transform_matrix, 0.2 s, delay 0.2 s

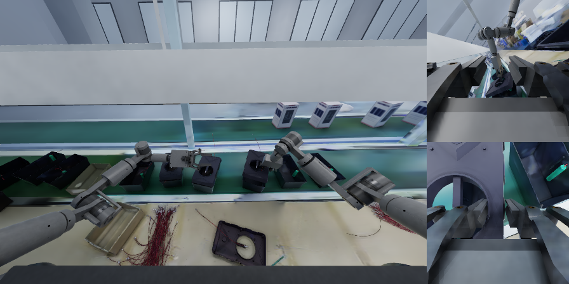R 695 -343 182, 42 -15 -90, -36 -93 -1, 31. L 598 30 375, -9 -100 3, -75 5 -65, 39. Base. Camera 105 1 901, 77 1 -64, 0 -100 -1
right matrix: 0.836 -0.357 0.417 0.695 -0.324 -0.934 -0.149 -0.343 0.442 -0.011 -0.897 0.182; gripper: 0.031
left matrix: -0.650 -0.755 -0.090 0.598 0.083 0.047 -0.995 0.030 0.756 -0.654 0.032 0.375; gripper: 0.039
base: 0.000 0.000 0.000

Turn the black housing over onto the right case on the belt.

right matrix: 0.836 -0.358 0.416 0.699 -0.318 -0.934 -0.165 -0.347 0.448 0.005 -0.894 0.149; gripper: 0.000
left gripper: 0.040
